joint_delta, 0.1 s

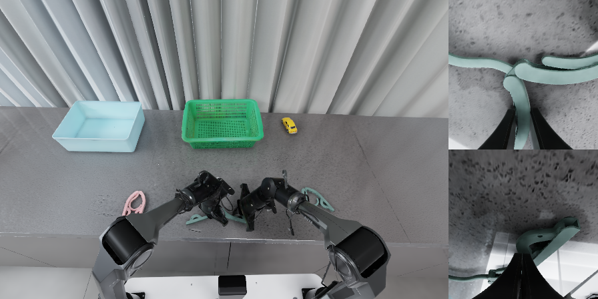R joints 30 99 -63 31 50 98, 269 -47 23, 2 45 -89, -100 -7 -6, 0. L joints -45 110 -82 0 68 4, 272 47 14, 0 2 -100, -73 -68 -1, 11. Camera -47 16 788, 63 -3 -78, -2 -100 2

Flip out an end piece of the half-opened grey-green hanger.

R463523510490523464500 L500500500500500500489
